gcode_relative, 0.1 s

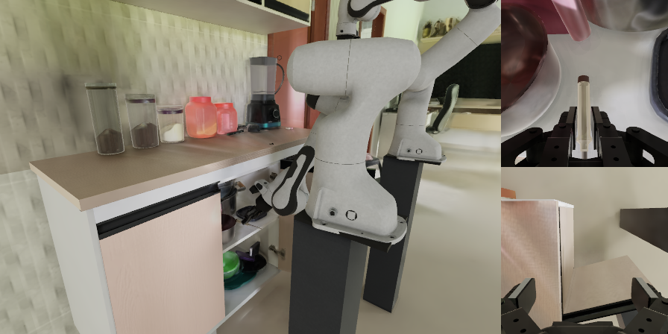R 329 -377 684, 1 1 -100, -100 0 -2, 85. L 466 181 47, 61 24 -75, 15 -97 -19, 13. Camera -226 955 603, 63 -73 -29, -76 -65 0

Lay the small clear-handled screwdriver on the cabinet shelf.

T2 G91 G1 X7.3 Y-0.5 Z-1.5 A-1.0 B-0.4 C0.5 S0.0
